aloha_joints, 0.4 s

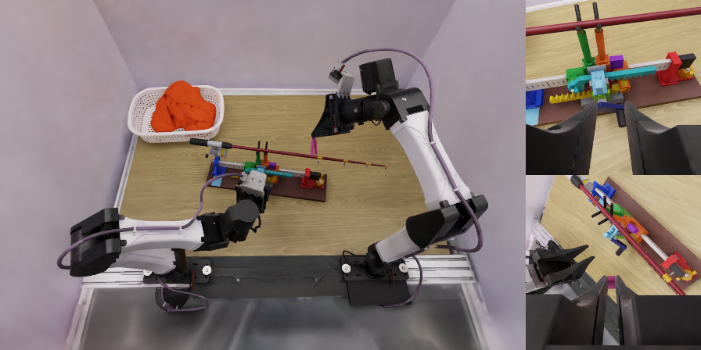R joints 17 87 101 -62 -35 8, 300 -106 318, 34 71 -62, 49 -69 -52, 9. L joints -73 66 27 23 -53 -13, 215 50 170, 93 -33 -17, -33 -94 0, 31. Camera -183 49 938, 49 -1 -87, -1 -100 1
[-1.282, 1.149, 0.465, 0.403, -0.925, -0.220, 0.36, 0.299, 1.525, 1.758, -1.086, -0.606, 0.139, 0.10]

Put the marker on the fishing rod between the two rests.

[-1.282, 1.149, 0.465, 0.403, -0.925, -0.220, 0.37, 0.432, 1.574, 1.757, -0.794, -0.692, 0.015, 0.00]
